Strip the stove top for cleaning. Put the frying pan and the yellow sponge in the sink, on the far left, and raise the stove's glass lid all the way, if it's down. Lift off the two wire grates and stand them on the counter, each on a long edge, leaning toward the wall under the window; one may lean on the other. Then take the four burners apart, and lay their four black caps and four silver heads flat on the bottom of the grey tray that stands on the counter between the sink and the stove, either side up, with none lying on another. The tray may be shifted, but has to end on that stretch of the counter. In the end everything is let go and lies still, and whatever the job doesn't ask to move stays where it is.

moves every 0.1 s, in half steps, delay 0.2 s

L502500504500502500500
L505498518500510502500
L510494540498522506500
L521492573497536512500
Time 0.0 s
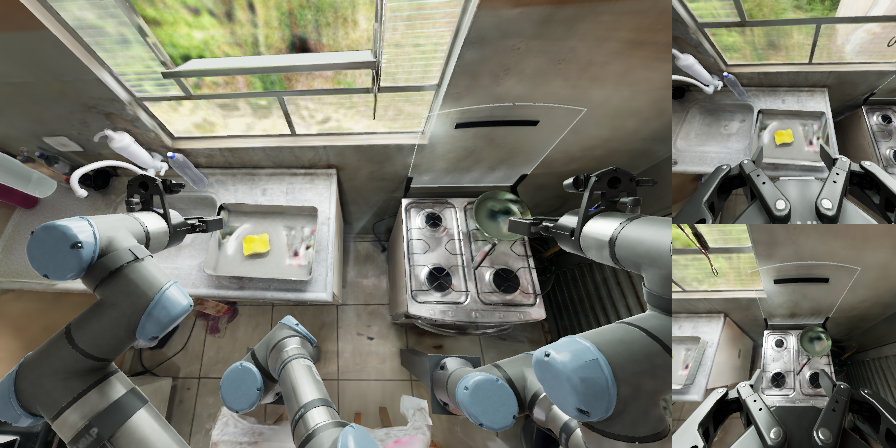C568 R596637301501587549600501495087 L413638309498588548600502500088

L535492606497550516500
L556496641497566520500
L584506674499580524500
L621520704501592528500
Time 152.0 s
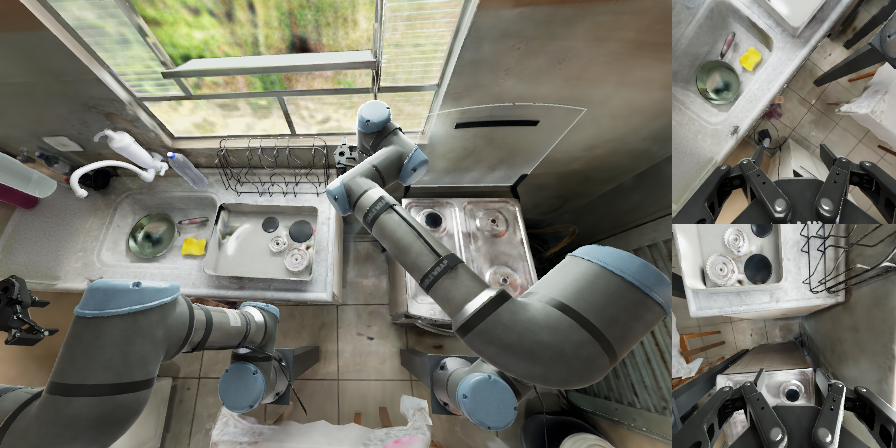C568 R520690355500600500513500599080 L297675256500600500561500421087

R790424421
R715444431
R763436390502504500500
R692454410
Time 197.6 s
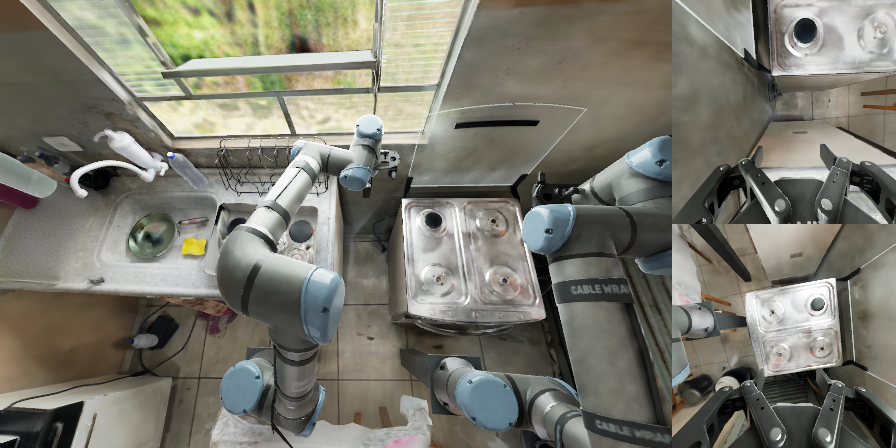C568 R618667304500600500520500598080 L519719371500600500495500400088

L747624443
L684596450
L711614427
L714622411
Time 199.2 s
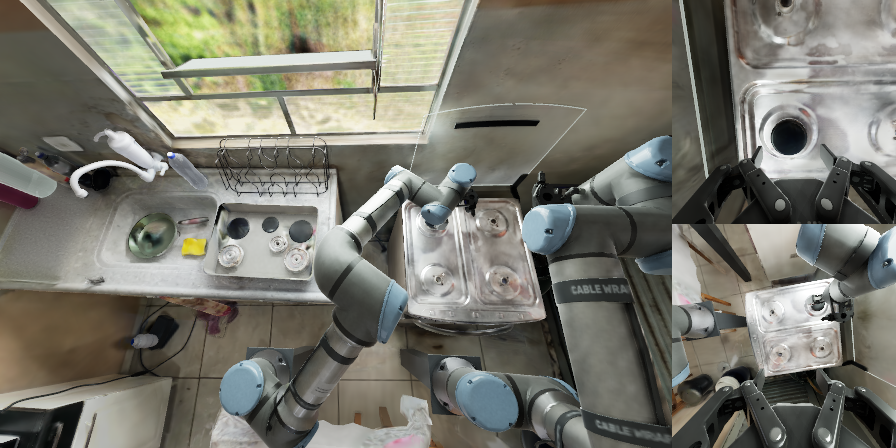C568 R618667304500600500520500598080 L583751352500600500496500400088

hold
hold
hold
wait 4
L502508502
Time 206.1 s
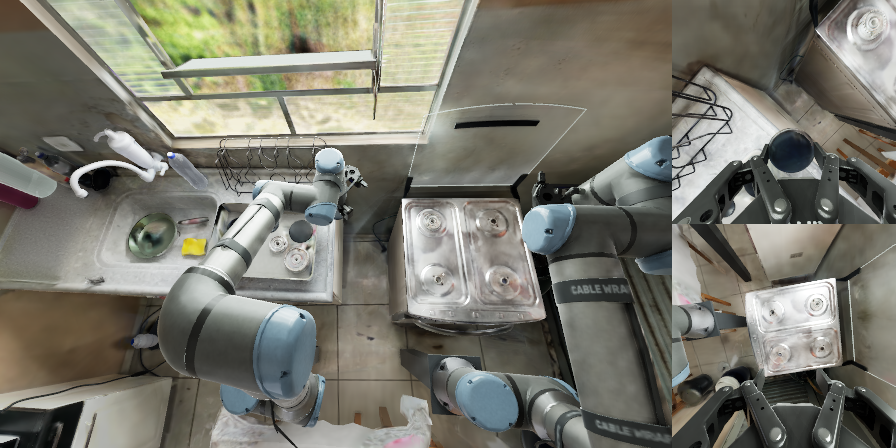C568 R618667304500600500520500598080 L485721349500600500570500429070

L241516390500436500490
L316514412500452500490
L303522383500444500490
L304530359500438500490
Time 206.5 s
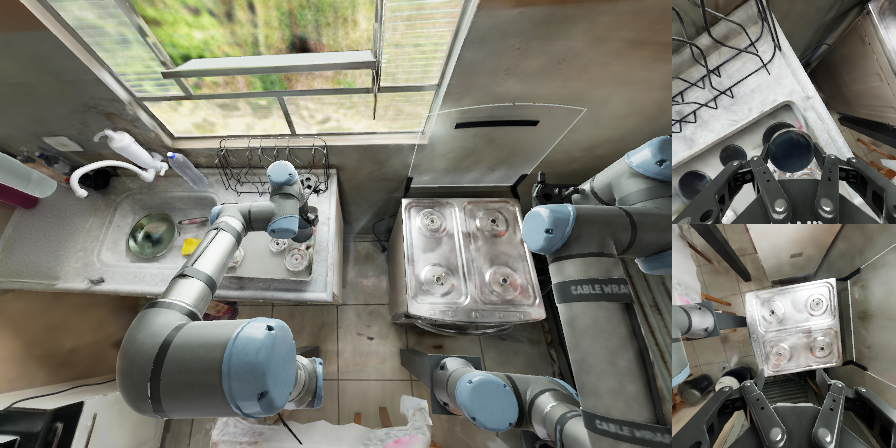C568 R618667304500600500520500598080 L453722340500600500585500448070

L307536337500434500490
L354530365500448500490
L378532368500452500490
L407530386500458500490
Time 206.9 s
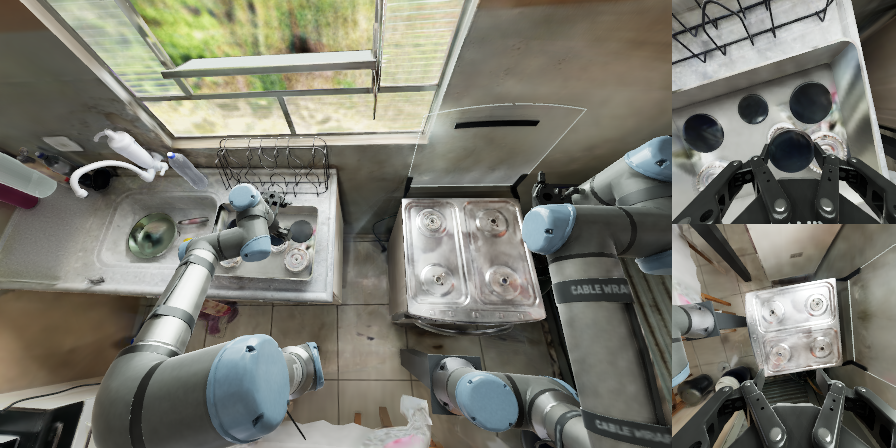C568 R618667304500600500520500598080 L429724324500600500595500470070

L432526407500466500490
L455520436500476500490
L476512461500486500490
L487508479500492500490
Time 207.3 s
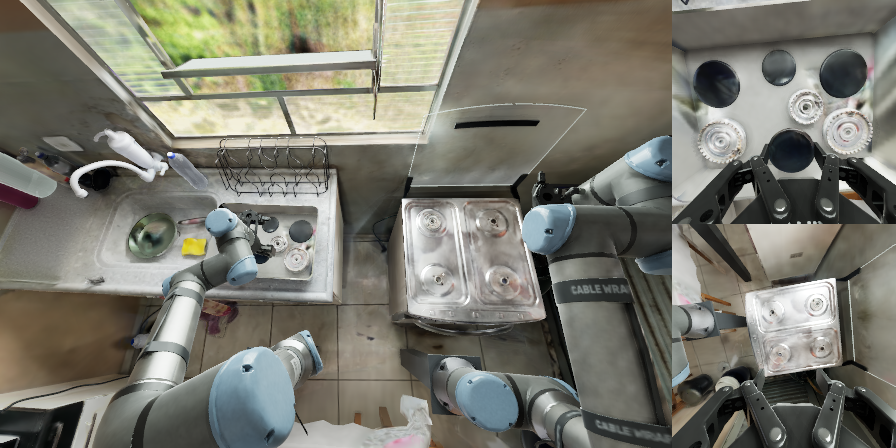C568 R618667304500600500520500598080 L417728311500600500599500488070

L494504490
L498502494
L500502496
hold
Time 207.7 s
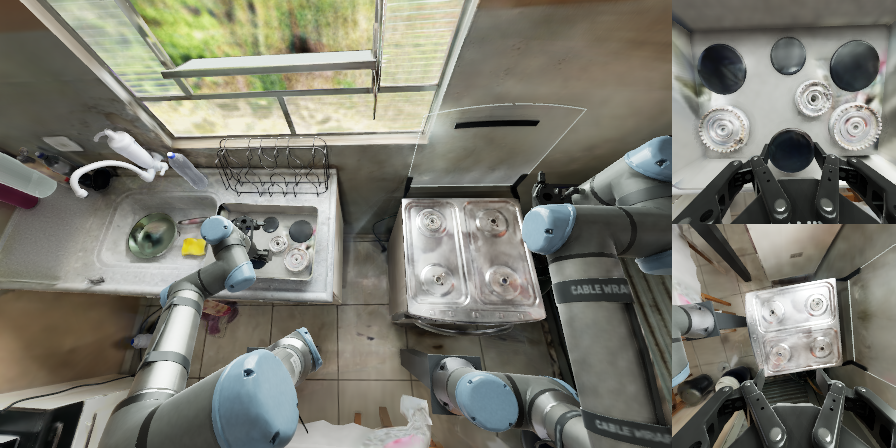C568 R618667304500600500520500598080 L415729307500600500600500492070

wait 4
L500512500
L500524500
L500534500
L502542500
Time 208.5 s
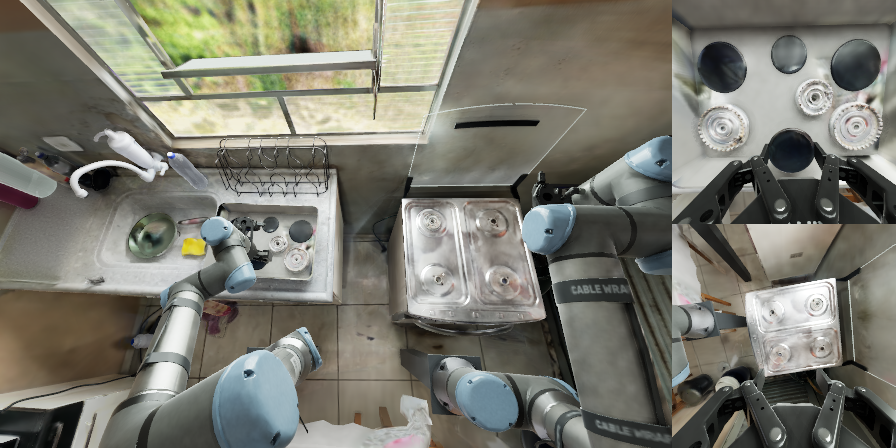C568 R618667304500600500520500598080 L415729307500600500600500493070

L502546500
L502546500
L502548500
L502548500
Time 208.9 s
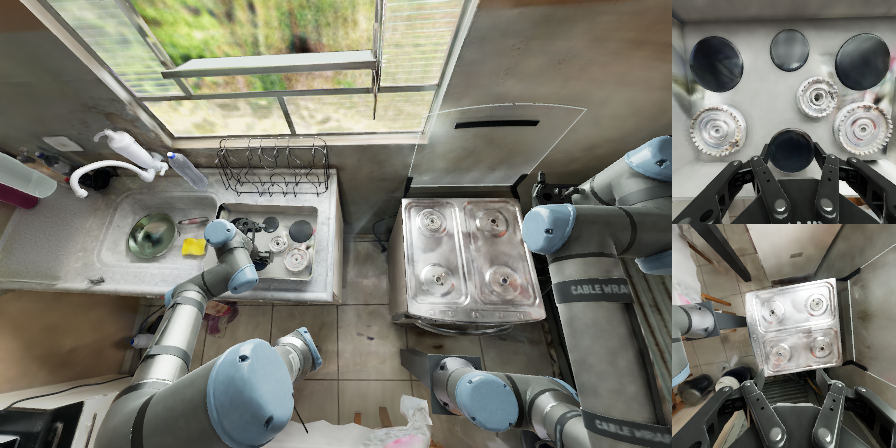C568 R618667304500600500520500598080 L414734307500600500600500493070

L502546500
L502534500500500500514
L502524500500500500511
L502514498500500500511
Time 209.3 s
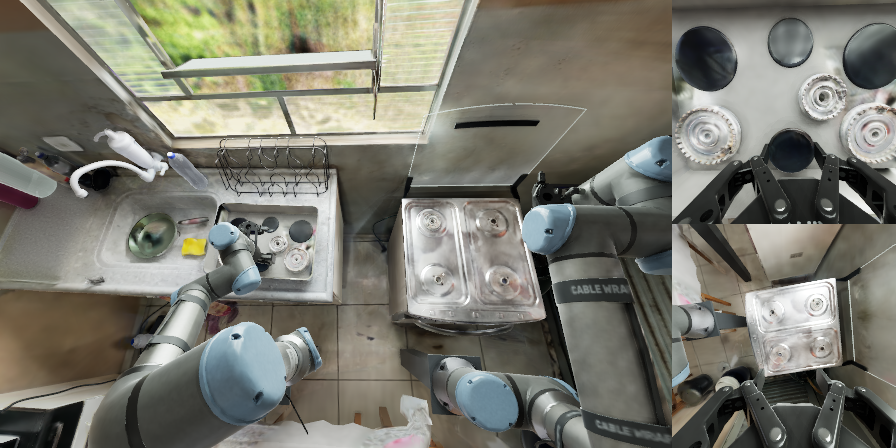C568 R618667304500600500520500598080 L415739307500600500600500493070

L502508498498502500511
L502504498498502500511
hold
hold
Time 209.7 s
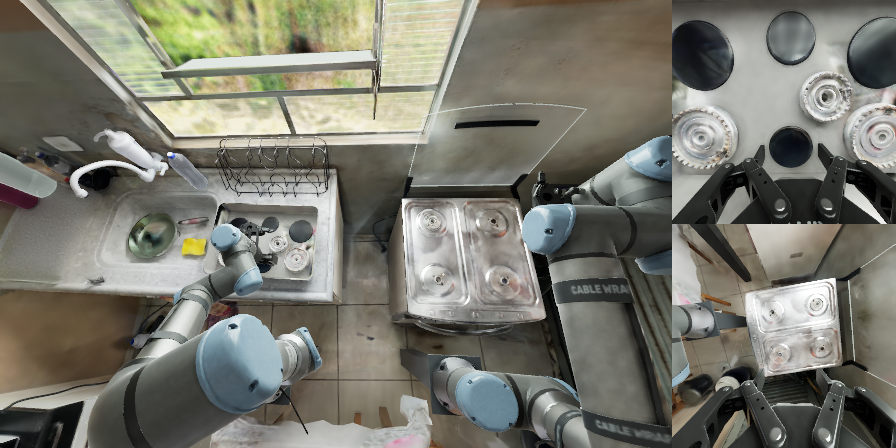C568 R618667304500600500520500598080 L415741307500600500600500493082

hold
hold
hold
hold
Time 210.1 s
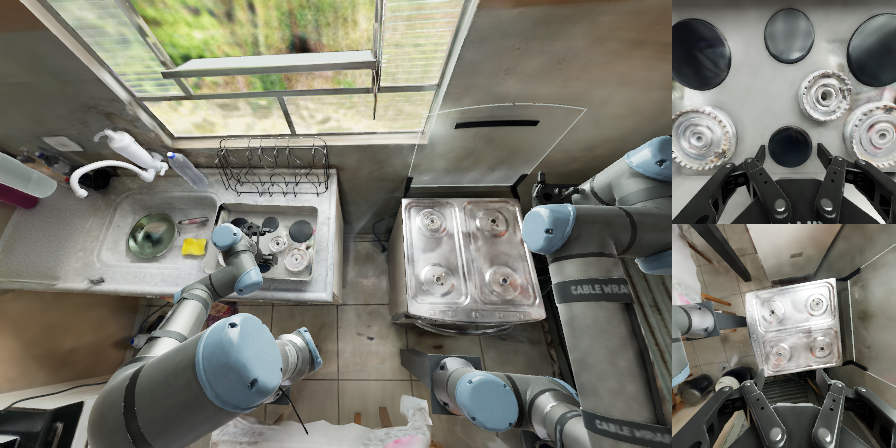C568 R618667304500600500520500598080 L415742307500600499600500492081

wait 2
L500472502
L500444502
L514400505502502500507
L528366507502508500507
L565360517502518500507
L597362526500528500507
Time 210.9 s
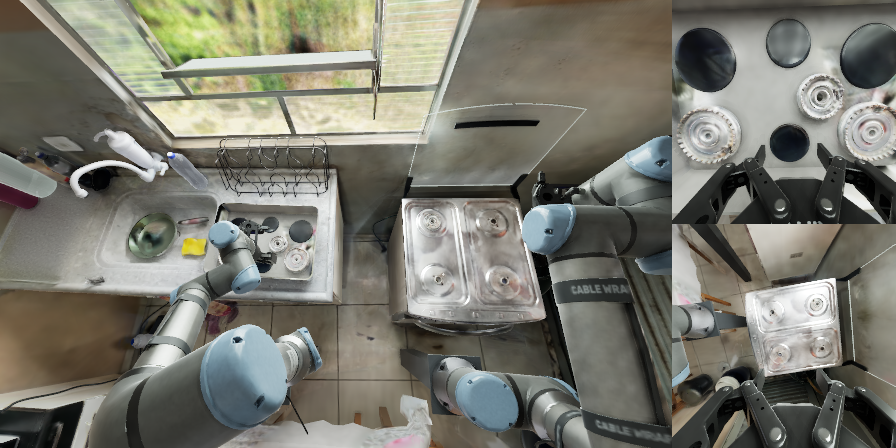C568 R618667304500600500520500598080 L415736307500600499600500492081

L609382529500532500500
L611400529500532500500
L583432520500524500500
L556456512500516500500
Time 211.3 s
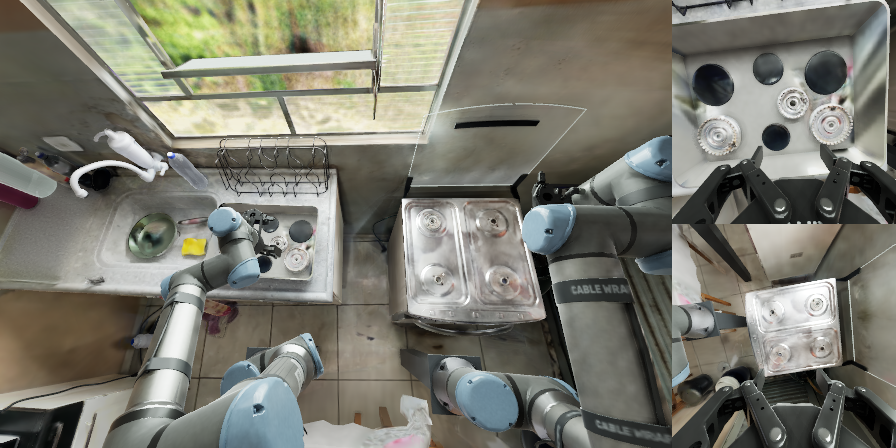C568 R618667304500600500520500598080 L425720310500600500598500482088

L532476505500508500500
L516488503
L508494502
L504496502
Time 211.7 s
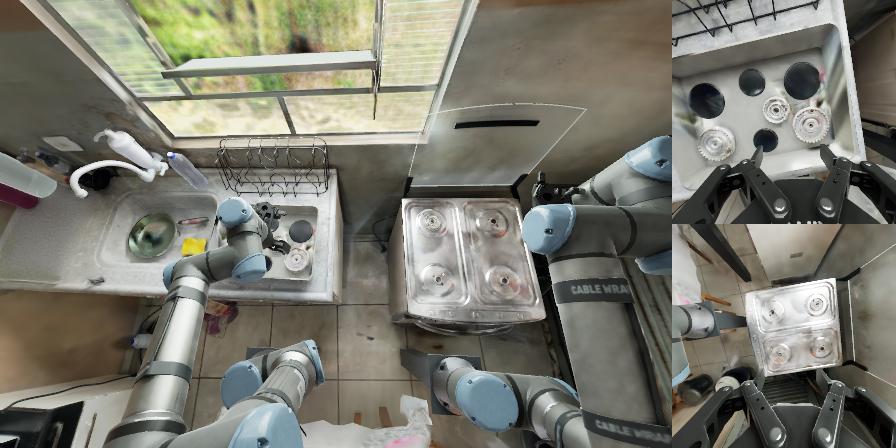C568 R618667304500600500520500598080 L433713312500600499597500474088

hold
hold
hold
hold
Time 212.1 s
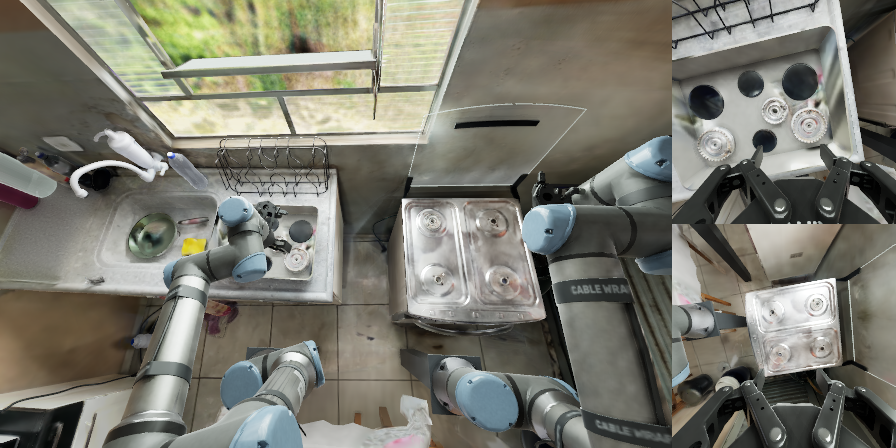C568 R618667304500600500520500598080 L433713312500600500596500474088

L502500506500502500500
L511494525500508500500
L528490553500518500500
L550484586500528500500
L579482622500540500500
L613484655500552500500
L654492681500562500500
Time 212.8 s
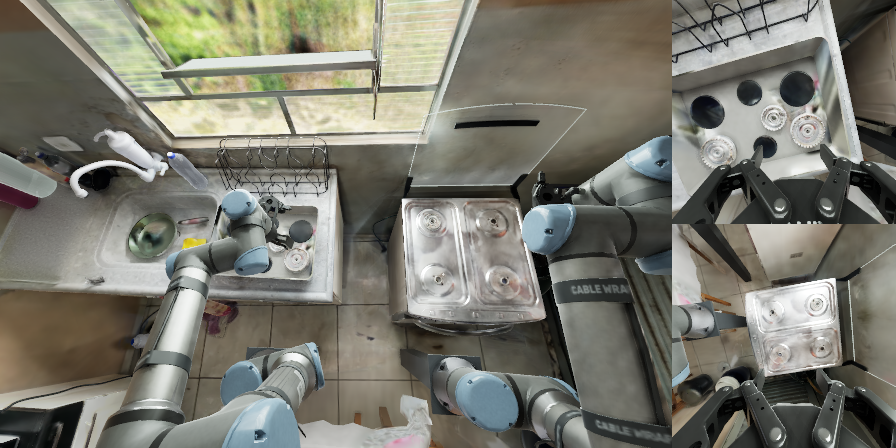C568 R618667304500600500520500598080 L436711318500600500595500468088

L697504697500570500500
L665510653500556500500
L701524653498560500500
L742542649498566500500
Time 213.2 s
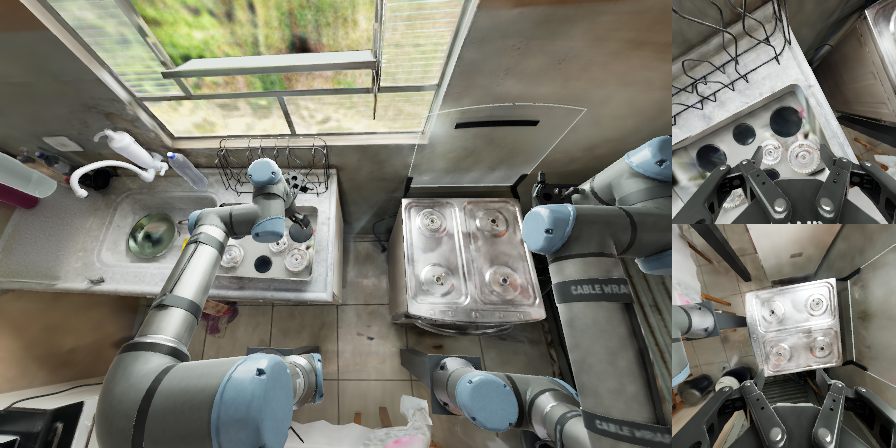C568 R618667304500600500520500598080 L452709338500600500584500446088

L699540615498554500500
L747558611498562500500
L687548574500544500500
L737568571500554500500
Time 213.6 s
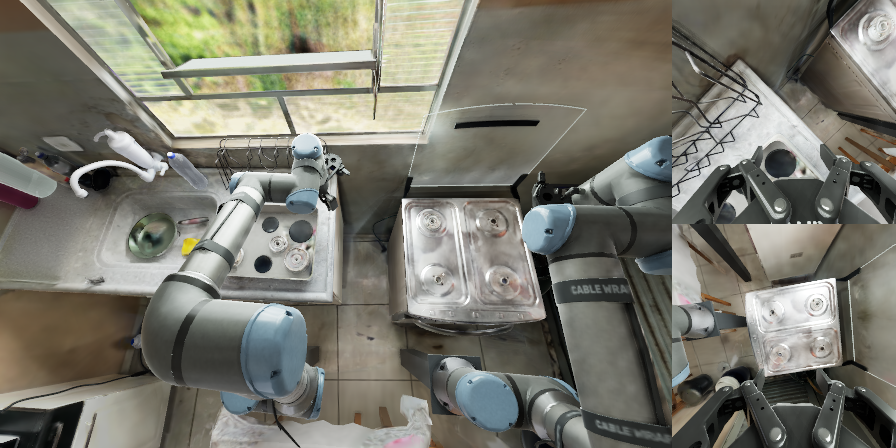C568 R618667304500600500520500598080 L477712356500600500568500427088

L786590557500562500500
L738580541500552500500
L777600522498558500500
L706578507498542500500
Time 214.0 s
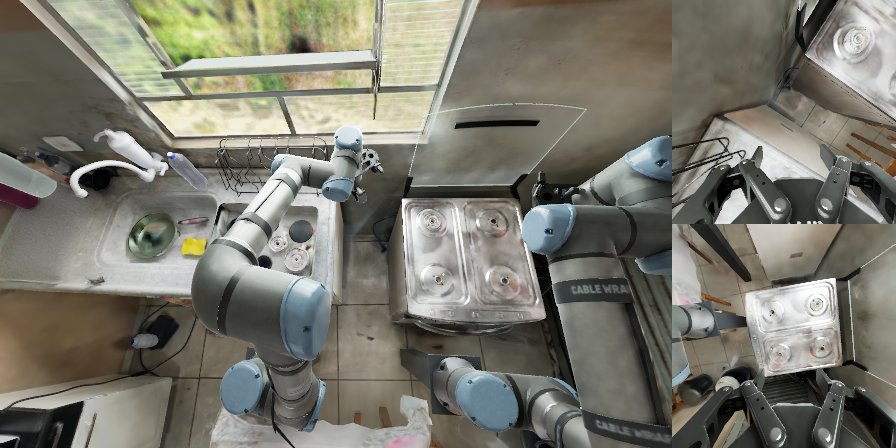C568 R618667304500600500520500598080 L505719365500600500550500414088

L741598489498548500500
L766614466500554500500
L716596467500544500500
L731606448500546500500
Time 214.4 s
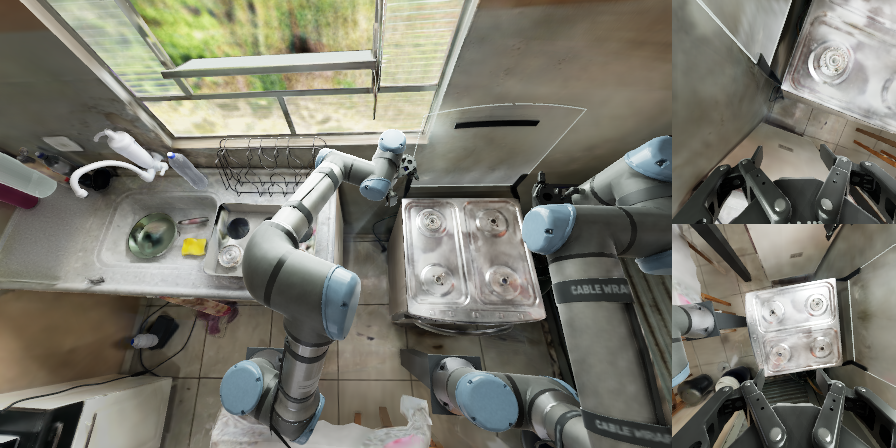C568 R618667304500600500520500598080 L534730368500600500531500405088

L723610432500546500500
L673588442498536500500
L663588435498534500500
L639578436498530500500
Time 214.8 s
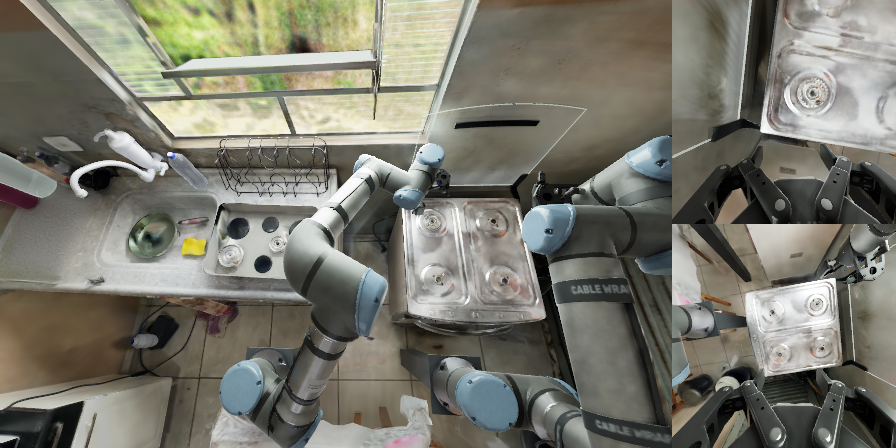C568 R618667304500600500520500598080 L563742362500600500512500401088

L611566445500524500500
L576548459500516502500
L545532474500510502500
L523520487
